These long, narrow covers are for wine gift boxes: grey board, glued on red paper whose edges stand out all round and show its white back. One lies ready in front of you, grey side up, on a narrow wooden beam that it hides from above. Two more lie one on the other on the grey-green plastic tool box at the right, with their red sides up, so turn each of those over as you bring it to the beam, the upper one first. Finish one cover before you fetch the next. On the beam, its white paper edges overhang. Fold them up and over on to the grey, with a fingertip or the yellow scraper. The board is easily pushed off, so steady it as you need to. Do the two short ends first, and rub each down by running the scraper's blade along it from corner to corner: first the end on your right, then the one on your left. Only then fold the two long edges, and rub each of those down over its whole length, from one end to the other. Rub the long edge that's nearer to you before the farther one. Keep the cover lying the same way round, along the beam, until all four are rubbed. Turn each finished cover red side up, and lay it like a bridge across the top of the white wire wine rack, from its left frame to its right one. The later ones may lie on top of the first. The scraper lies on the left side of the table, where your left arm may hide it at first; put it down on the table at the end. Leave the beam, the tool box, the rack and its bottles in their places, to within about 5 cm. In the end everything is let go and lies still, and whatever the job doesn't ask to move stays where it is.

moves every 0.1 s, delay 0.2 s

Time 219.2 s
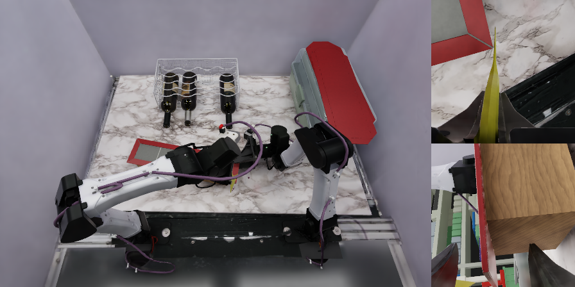C560 R516694340401508492508600498049 L511670318546579540587470460007

R500501501500501500460 L500511498
R500500500500501500488 L500516499
R500502500500501499494 L500521499
R501504499 L499524499
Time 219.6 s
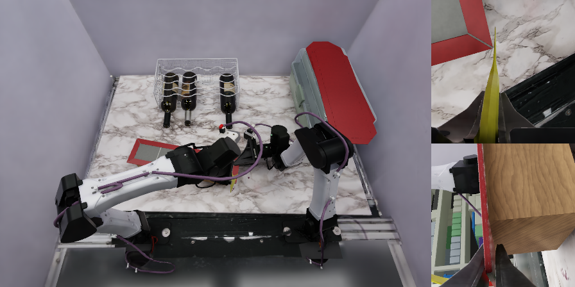C560 R516693340401508492508600500004 L511671318546579540587470460007

R501504499 L498525498499500502494
R501504499 L497525498499501503494
R501504499 L495523498499500504494
R501503499 L494523498498500505494
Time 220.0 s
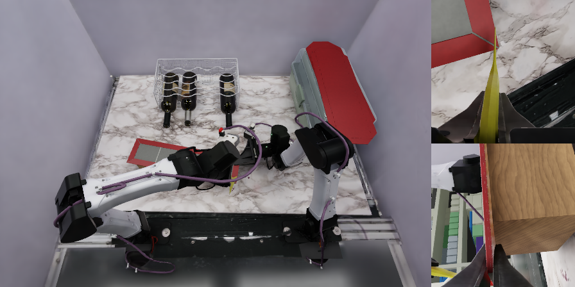C560 R516693340401508492508600500004 L510675318545580540587471460007

R501503499 L490518500499500504494
R501503499 L486517501500500504494
R501503499 L472517503500500504494
R501503499 L458517505500500505494
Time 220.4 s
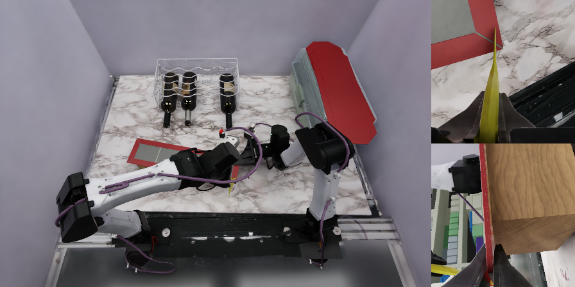C560 R516693340401508492508600500004 L510677318544580539587472459007

R501503499 L455517505499499506494
R500502499 L449517505499499507494
R500502500 L448517502498501507494
R500502500 L454517499497501507494
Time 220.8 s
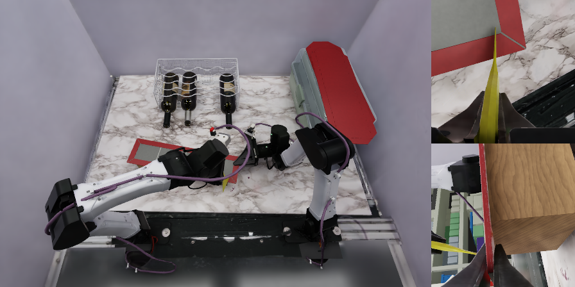C560 R516693340401508492508600500004 L502677321545579542587471461007

R500502500 L450517499497502507494
R500502500 L450517498497503507494
R500502500 L456517497497502506494
L453517496496502507494
